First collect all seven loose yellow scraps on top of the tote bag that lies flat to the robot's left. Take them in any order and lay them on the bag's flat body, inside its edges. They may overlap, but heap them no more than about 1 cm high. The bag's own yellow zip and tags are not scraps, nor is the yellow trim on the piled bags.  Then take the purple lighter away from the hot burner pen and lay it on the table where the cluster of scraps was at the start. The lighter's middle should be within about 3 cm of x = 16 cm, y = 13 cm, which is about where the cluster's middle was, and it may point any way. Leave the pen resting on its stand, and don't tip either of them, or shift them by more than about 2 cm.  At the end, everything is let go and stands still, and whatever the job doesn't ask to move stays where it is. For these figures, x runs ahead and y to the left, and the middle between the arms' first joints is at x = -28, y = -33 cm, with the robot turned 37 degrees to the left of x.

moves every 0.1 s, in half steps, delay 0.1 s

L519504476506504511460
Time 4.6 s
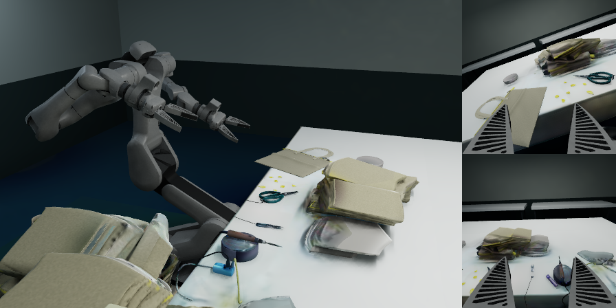C520 R466610618587538470466503406119e331627640 L517663755586539468456528415119e404600853

L537506453512508521460
L539488454509508514460
L549482453510508509460
L554496449512510515468e668566471
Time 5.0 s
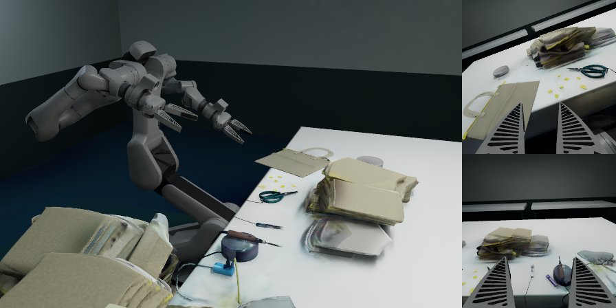C520 R466610618587538470466503406119e331627640 L520667748578553467448525418053e417611851

L558488454512510511492e672520475
L562492453515510512500e692458475
L567498451516510516500e697390469
L572486468512506509500
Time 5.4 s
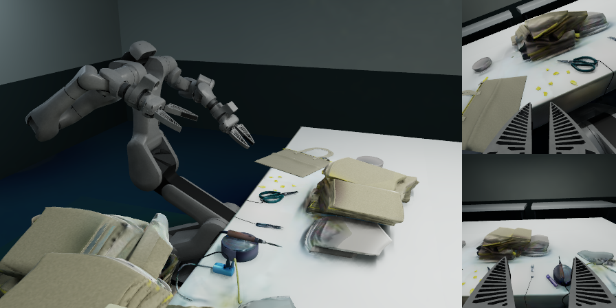C520 R466610618587538470466503406119e331627640 L525673737565568466438521424031e447614846

L578484475513504506500e615406459
L561504457512506515500
L571492460510504511500e611442442
L583492454512500515500e624432424
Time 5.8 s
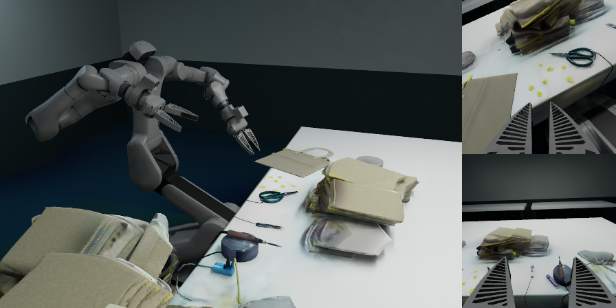C520 R466610618587538470466503406119e331627640 L531679730554578469432519429031e473598837

L587500446514498521500e639410400
L583494452513496519500e621414404
L588500448516490522500e625398380
L590506443518486526500e620400358
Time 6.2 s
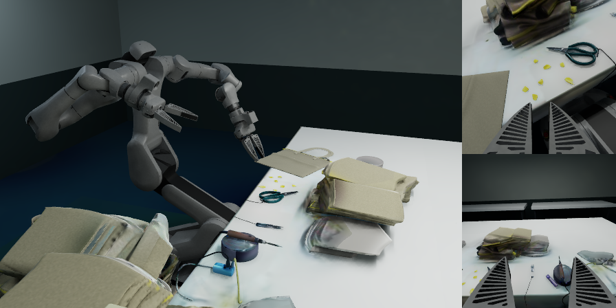C520 R466610618587538470466503406119e331627640 L535685725544586473430513430031e487592827

L582492456514488516500e587412385
L580488455511486513500e563430391
L561498451506486517500
L529508467503492514500
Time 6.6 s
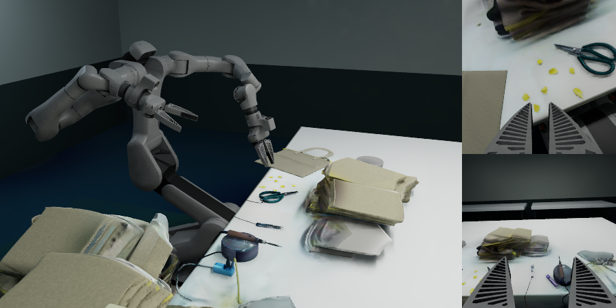C520 R466610618587538470466503406119e331627640 L547689718532594485436509424031e502580807

L514520478503492516500
L508530480503490520500e518474430
L510526480502492518500e516468426
L519498481501496508500
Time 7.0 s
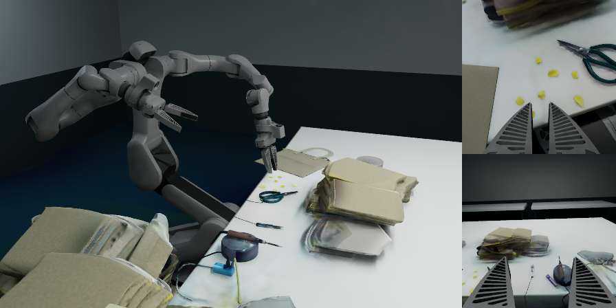C520 R466610618587538470466503406119e331627640 L550695714519597489440503420031e506578793

L511504488499496504500
L502514493499494504500
L498518494501494504500e501484472
L500516494501494504500e501478472
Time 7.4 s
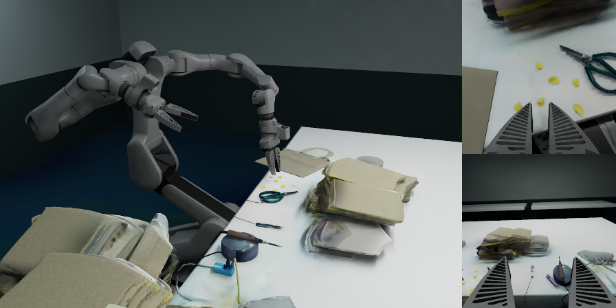C520 R466610618587538470466503406119e331627640 L552697713516598490443501418031e508576787

L512496485
L507502491498496501500
L501510496499494503500
L499512496499494503500e499486479
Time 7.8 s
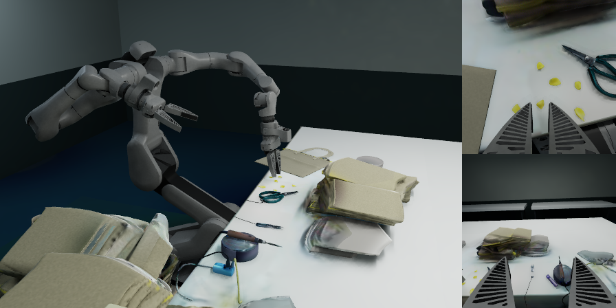C520 R466610618587538470466503406119e331627640 L553698711515598490446500416031e508573783

L499510498e499480479
L509490488
L504494492
hold
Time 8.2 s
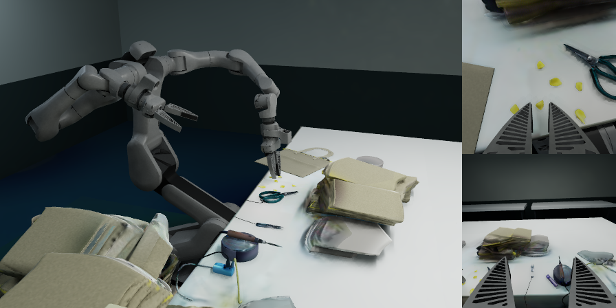C520 R466610618587538470466503406119e331627640 L553700711515598491448500415031e508572780

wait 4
L502502499
L506504500
L509508501
L505508502e500494481
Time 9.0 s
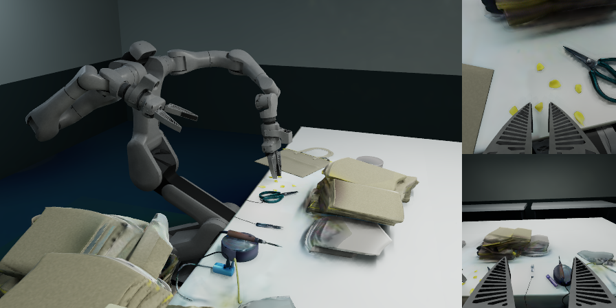C520 R466610618587538470466503406119e331627640 L554700710515598490448499414031e508571780

L501508504e498492484
L507498495
L503502497
L502506499
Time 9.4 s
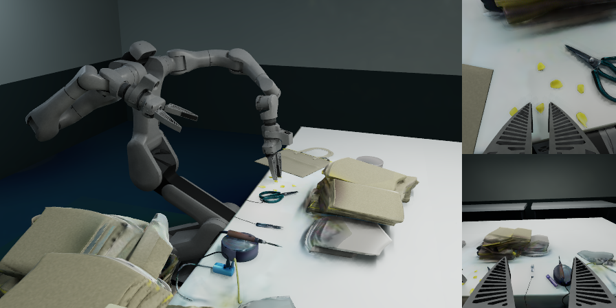C520 R466610618587538470466503406119e331627640 L554701711515598490448499415031e508571778

L501508502
L501508502
L501508504e500498487
L503508503e500496487
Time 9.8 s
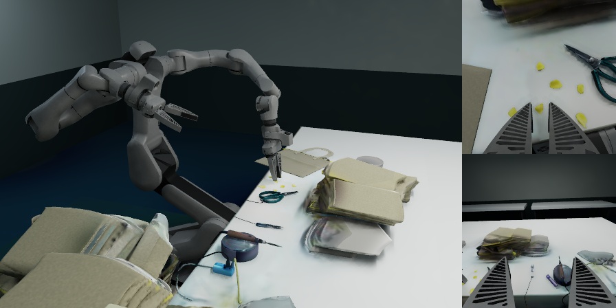C520 R466610618587538470466503406119e331627640 L554703711514599490448499415031e508571777

L505500496
L503502497
L502504499
L501506502
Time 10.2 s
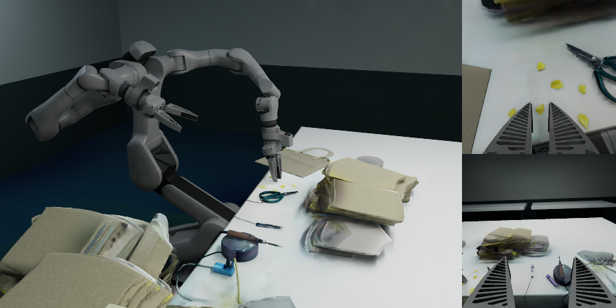C520 R466610618587538470466503406119e331627640 L554703710515598490448499415031e508570776

L501508502
L501508502
L503508503
L503508503
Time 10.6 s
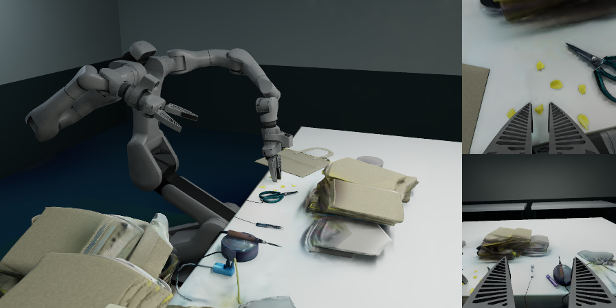C520 R466610618587538470466503406119e331627640 L554704710514598490448499415031e508571776

L503508503
L501508502
L501508504
L503508503
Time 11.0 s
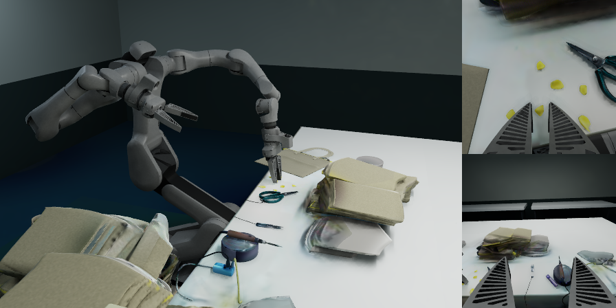C520 R466610618587538470466503406119e331627640 L554705710514598490448499414031e508571776

L500500500
hold
L500500500
L501498502
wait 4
L501500502500500500495
L501500502500500500495
L500500500500500500492
L500500500500500500492
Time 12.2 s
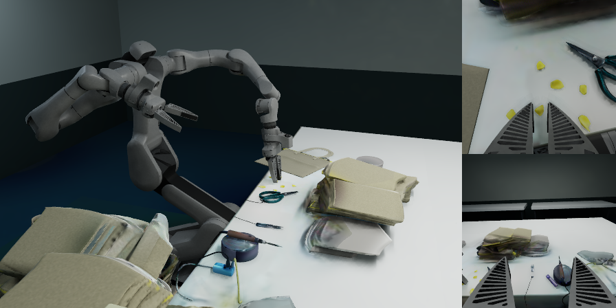C520 R466610618587538470466503406119e331627640 L554705710515598490448499415026e508571776

L500500500500500500492
L500500500500500500492
L500500500500500500493
L500500500500500500494
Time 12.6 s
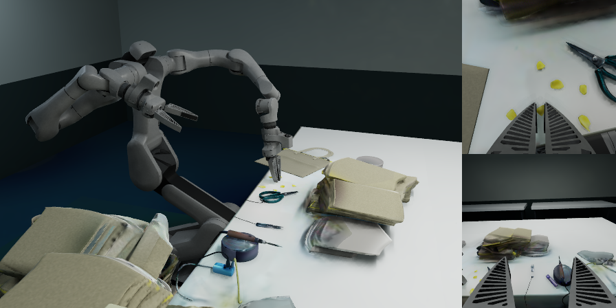C520 R466610618587538470466503406119e331627640 L554705710515598490448499415014e508571776

L500500500500500500495
L515482518500500500495
L529464534500500500506
L544466548
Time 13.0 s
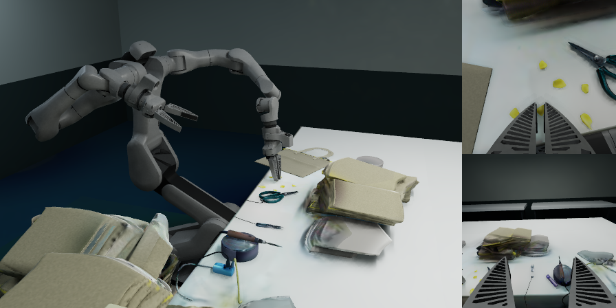C520 R466610618587538470466503406119e331627640 L555703713514599490448499415013e508570777

L548478553
L548484557
L530490538
L530496538e501512515
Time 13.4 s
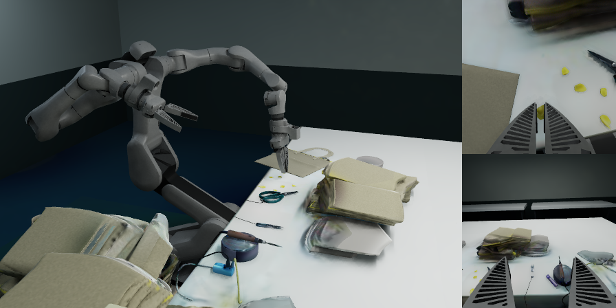C520 R466610618587538470466503406119e331627640 L565698723515598490448499415013e507568781

L538498548e503516514
L540506560
L526504538
L523504528
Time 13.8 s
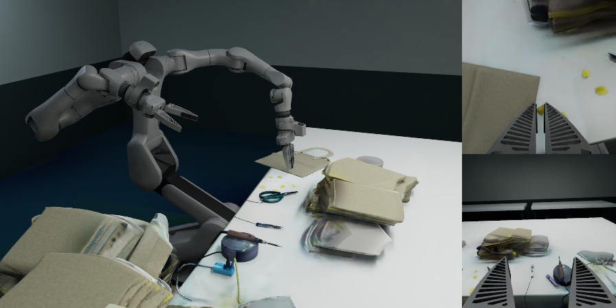C520 R466610618587538470466503406119e331627640 L572698732515598490448500415013e507570783

L523506530
L523506530
L517506524
L513506519
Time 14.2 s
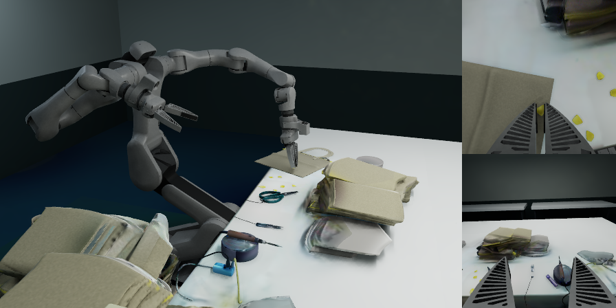C520 R466610618587538470466503406119e331627640 L577698738515598490448499415013e507571783

L507506514
L506508511
L505510509
L503512508
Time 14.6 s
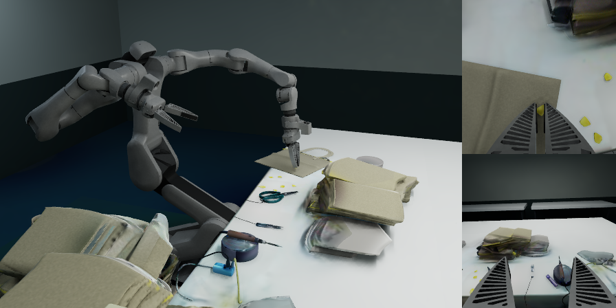C520 R466610618587538470466503406119e331627640 L579699740515598490448499415013e508571782

L503510508
L503508508e501500485
L505508507e500500483
L511498494
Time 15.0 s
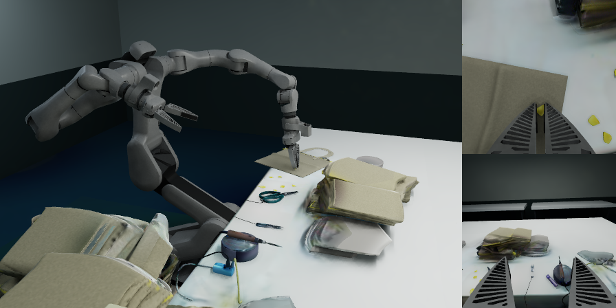C520 R466610618587538470466503406119e331627640 L579702743514599491448500415013e508572781

L507500495
L504502499
hold
hold
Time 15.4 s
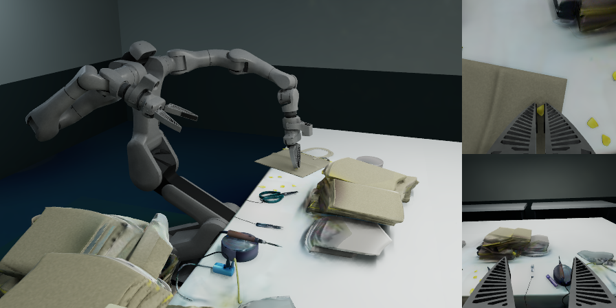C520 R466610618587538470466503406119e331627640 L580701743514598490448499415013e508572780

hold
L502500499500500500519
L500500500502500499520
L485486486502506499513
L467470471500510500500
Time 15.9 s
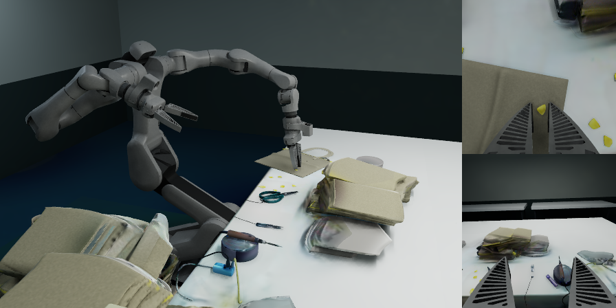C520 R466610618587538470466503406119e331627640 L580701742515598491447500415030e508571780

L456472458498510501500
L451482452498510501500
L456488454500510500500
L459496455499508498500
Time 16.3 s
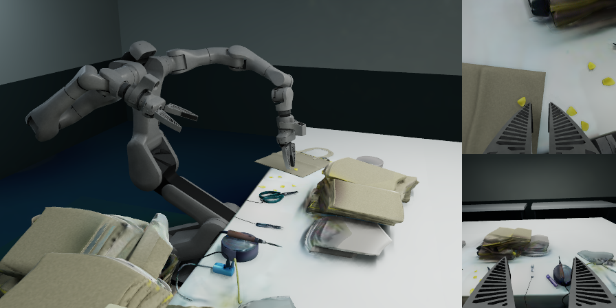C520 R466610618587538470466503406119e331627640 L571698735513599490441500419031e507568783

L461502456497508499500
L466504463498506501500
L475502473500504500500
L479506478500504500500
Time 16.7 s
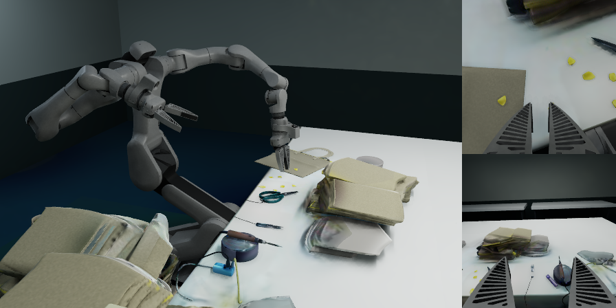C520 R466610618587538470466503406119e331627640 L564699728513599490437500422031e507567784

L481510481498506501500
L483510483
L489508487
L492506490500502500500
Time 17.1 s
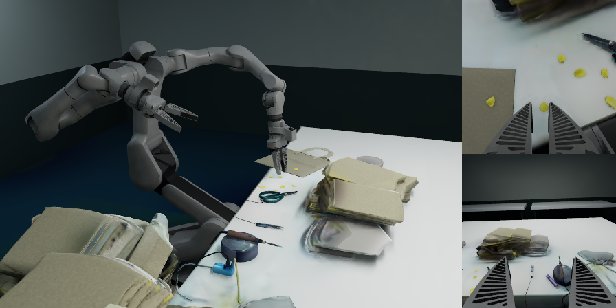C520 R466610618587538470466503406119e331627640 L560701725513599489435500424031e507568784

L495502491
L495502493
L498506494
L498508494
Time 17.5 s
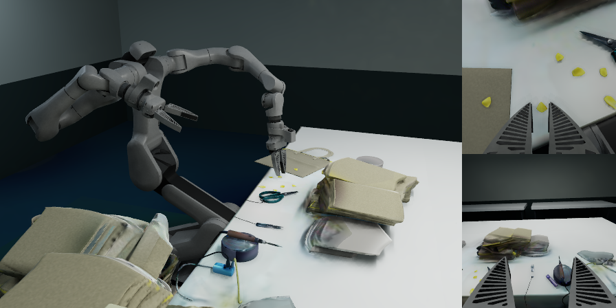C520 R466610618587538470466503406119e331627640 L559702724512599489434500425031e507569783

L498508494e501514504
L501506496e502512506
L498508505
L500502506
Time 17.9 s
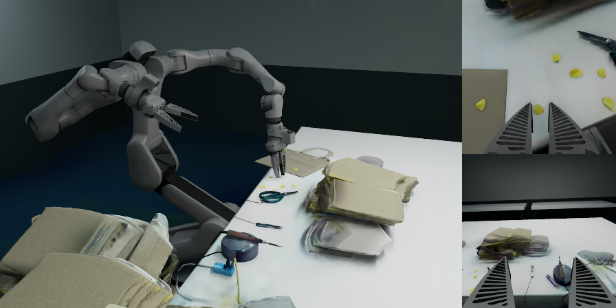C520 R466610618587538470466503406119e331627640 L558704723512599488434499425031e507570784

L503498503
L503496501
hold
hold
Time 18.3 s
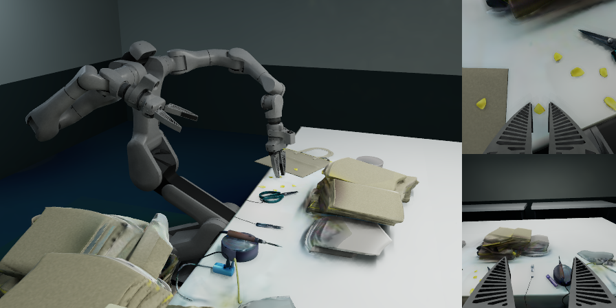C520 R466610618587538470466503406119e331627640 L559704723513599489434500425031e507571784

hold
L501502502
L501504504
L501504504
hold
L498504501
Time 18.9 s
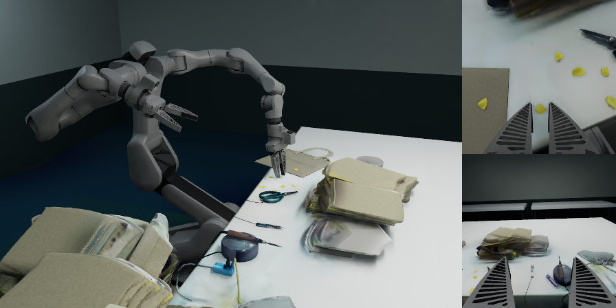C520 R466610618587538470466503406119e331627640 L559704724513599489434500425031e507571784

hold
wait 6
L500502500500500500495
L500502500500500500495
L500502500500500500492
